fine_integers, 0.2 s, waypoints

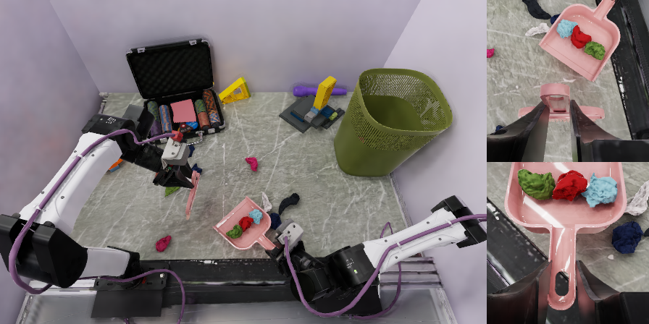R 54 -90 105, 63 64 -44, 70 -71 -4, 26. L 197 120 237, -16 -86 -49, -98 18 1, 22. Camera -124 7 858, 52 -3 -86, -2 -100 2
5414,-9039,10543,-21935,-8644,-13386,2630,19690,12043,23721,14022,-16803,8180,2183

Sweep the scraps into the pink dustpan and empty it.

10550,-7250,10115,-21260,-10010,-13354,0,21770,15257,23094,15831,-15721,9165,0
